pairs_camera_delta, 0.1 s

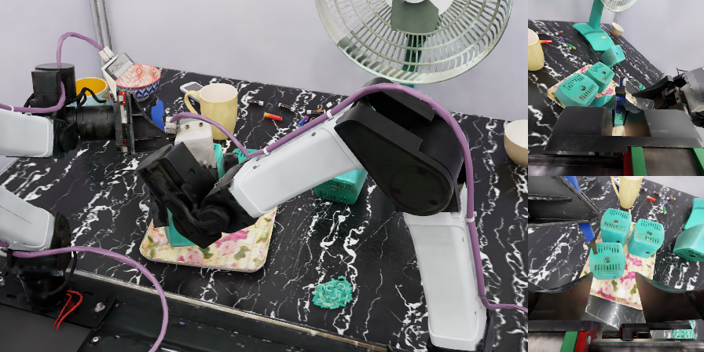R -107 39 943, -11 -26 96, 99 -12 9, 86. L -154 -58 967, 95 -8 29, 30 17 -94, 11. Camera 714, 0 -79 -61

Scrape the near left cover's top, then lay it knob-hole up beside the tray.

R: position x=-14 y=-8 z=-6 rotation rx=+1.4 ry=-7.1 rz=-2.4 grip=+1 | L: position x=+0 y=+0 z=+0 rotation rx=-0.1 ry=-0.1 rz=+0.0 grip=-11
